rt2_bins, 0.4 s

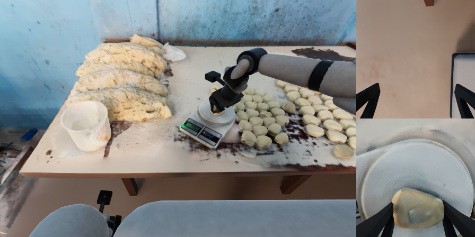R 564 -101 54, 26 18 -95, 58 -82 1, 53. L 238 339 -227, 32 22 -92, -2 -97 -24, 89. Base. Camera 62 60 515, 70 -1 -72, -1 -100 0

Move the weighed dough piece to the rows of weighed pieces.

0 125 130 136 129 131 129 109 128 128 128 128 128 128 2 128 128 128
